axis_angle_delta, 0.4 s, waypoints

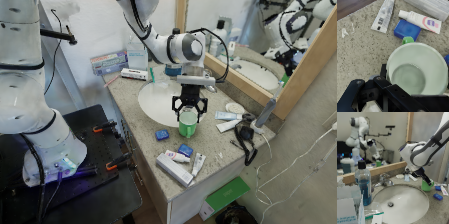R 470 -149 70, -37 -52 -77, -81 58 0, 76. Camera 157 -500 589, 37 60 -71, 86 -51 2

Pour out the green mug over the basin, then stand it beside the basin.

position: 0.1 0.0 3.6; rotation: 0.81 0.50 -0.30 0.1; gripper: 3.7
